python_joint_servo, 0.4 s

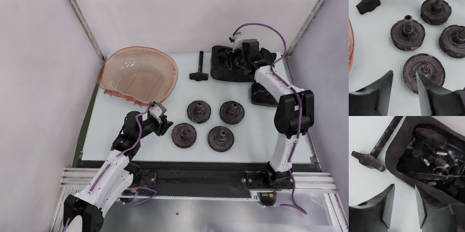R joints 13 115 94 -12 -7 -5, 549 -157 178, 80 31 -52, 37 -93 1, 34. L joints -21 42 23 -1 26 7, 233 144 171, 64 -71 -30, -74 -68 2, 37. Camera -156 64 950, 46 6 -88, 2 -100 -6
right.servo_j([0.220, 2.008, 1.648, -0.201, -0.120, -0.091])
right.gripper.move(0.034)
left.servo_j([-0.364, 0.728, 0.399, -0.024, 0.458, 0.130])
left.gripper.move(0.037)

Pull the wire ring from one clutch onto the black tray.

right.servo_j([0.310, 1.849, 1.411, -0.146, -0.193, -0.146])
left.servo_j([-0.583, 0.982, 0.267, 0.406, 0.420, 0.121])
left.gripper.move(0.036)
